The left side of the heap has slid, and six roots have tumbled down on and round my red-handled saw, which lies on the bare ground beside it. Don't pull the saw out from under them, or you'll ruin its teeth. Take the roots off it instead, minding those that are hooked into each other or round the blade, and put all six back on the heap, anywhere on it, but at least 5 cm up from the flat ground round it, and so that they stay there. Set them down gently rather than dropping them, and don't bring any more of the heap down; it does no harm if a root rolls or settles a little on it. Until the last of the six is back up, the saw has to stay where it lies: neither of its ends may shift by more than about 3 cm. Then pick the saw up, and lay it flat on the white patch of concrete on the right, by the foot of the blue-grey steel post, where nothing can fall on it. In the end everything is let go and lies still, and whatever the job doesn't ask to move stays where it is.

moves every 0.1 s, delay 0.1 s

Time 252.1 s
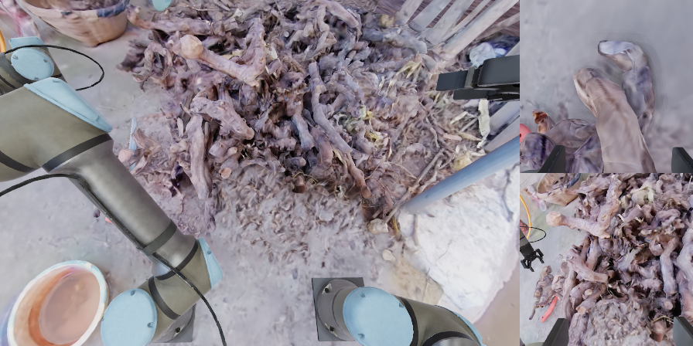C564 R569558317442562553581549533088 L334671372503591458491542590088

L499503499
hold
hold
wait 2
L499506497500500500489
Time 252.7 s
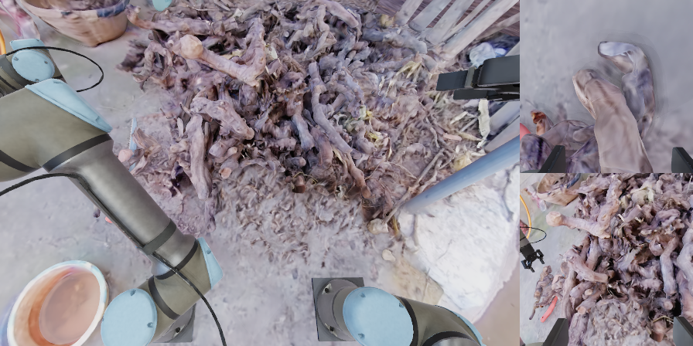C564 R569558317442562553581549533088 L333672372504591458490542590088

L500511495500500500489
L500514494500500500489
L500511495
L499509495
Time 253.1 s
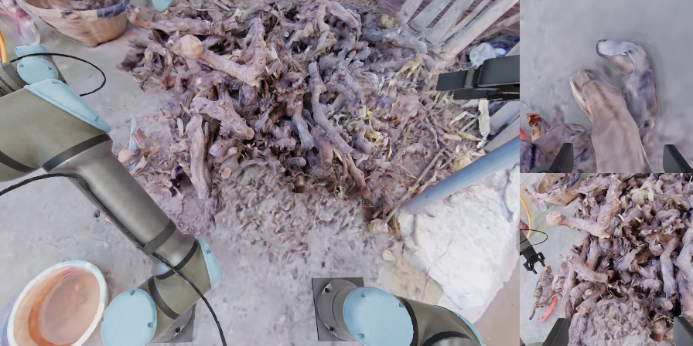C564 R569558317442562553581549533088 L333676371504591458489542590077

L499508495
L499505496
L499504497
L499504498
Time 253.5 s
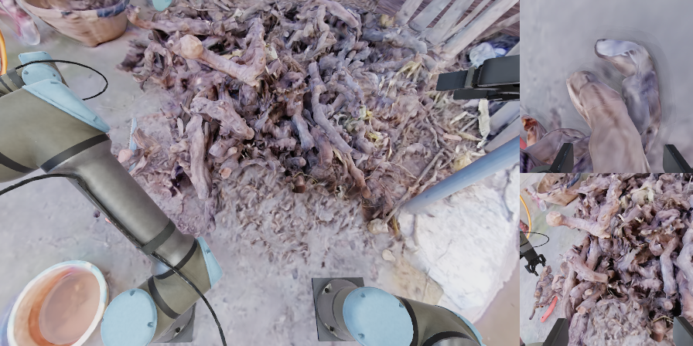C564 R569558317442562553581549533088 L333680369504590458490543590077

L499504498
L499504497
L500504497
L499503498
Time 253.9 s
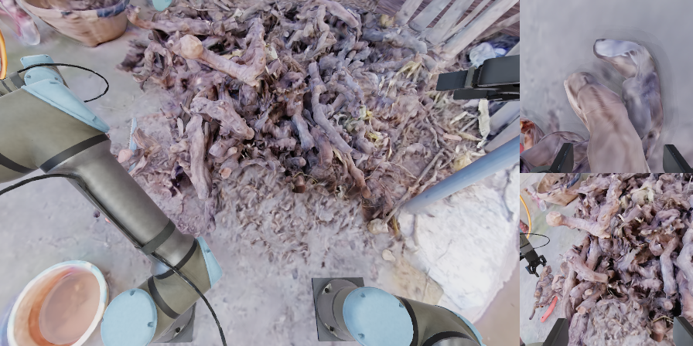C564 R569558317442562553581549533088 L333682368504591458489542590077

L499502498
L499502498
L500502498
L500501499
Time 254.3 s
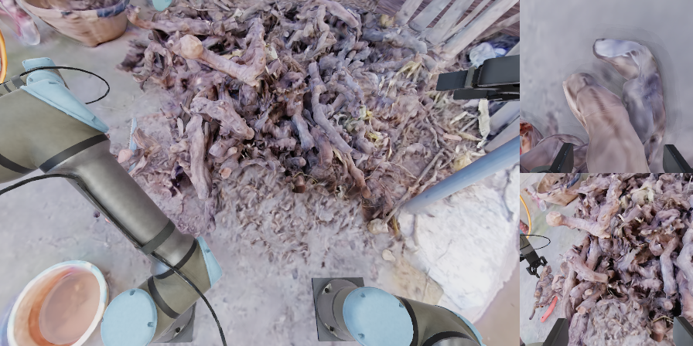C564 R569558317442562553581549533088 L333683367504591458489542590077

L500501499
L499501499
L499500499
L499501499
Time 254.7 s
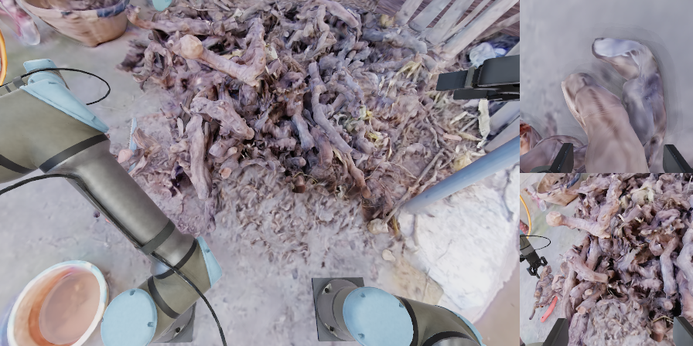C564 R569558317442562553581549533088 L333684367504591458489542590077

L500501499
L499501499
L500501498
L499501499
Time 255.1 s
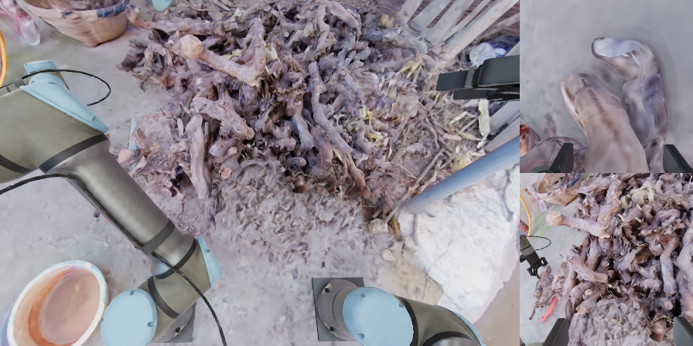C564 R569558317442562553581549533088 L333685367504591458489542590077

L500501499
L499501499
hold
hold
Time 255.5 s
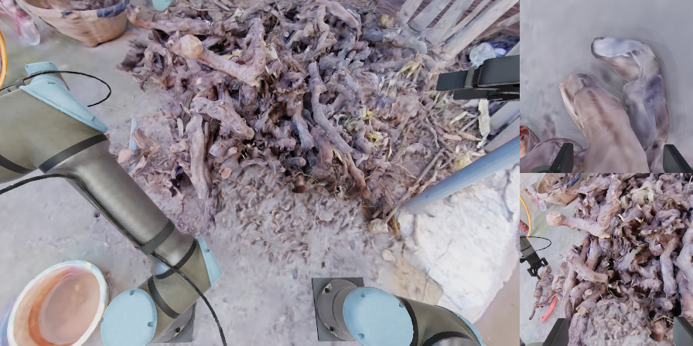C564 R569558317442562553581549533088 L333686366504591458489542590077

hold
hold
hold
L500499500500500501460
L500499500500499501460
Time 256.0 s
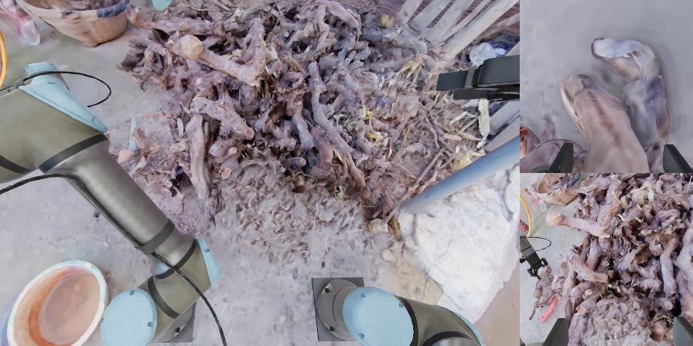C564 R569558317442562553581549533088 L333686366504591458490542590076

L500499500500499500460
L500499501500500500460
L500500501500500500460
L500501500500500500460
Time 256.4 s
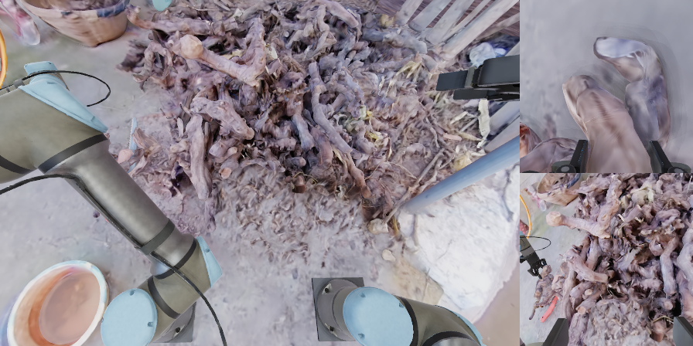C564 R569558317442562553581549533088 L333686366504591458489542590054

L501501500500500500460
hold
L500494500
L500488501
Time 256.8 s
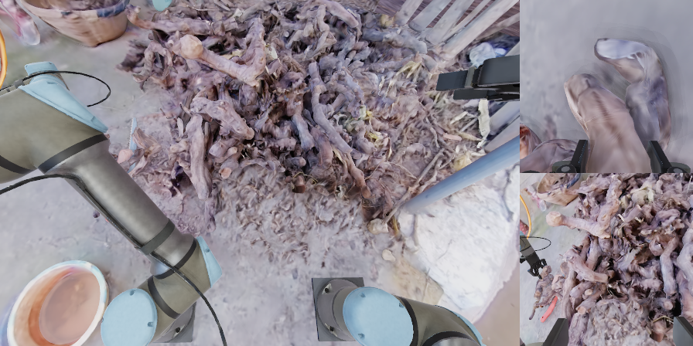C564 R569558317442562553581549533088 L333686366503591458489542590054

L501482501
L500481501
L500481501
L499481501
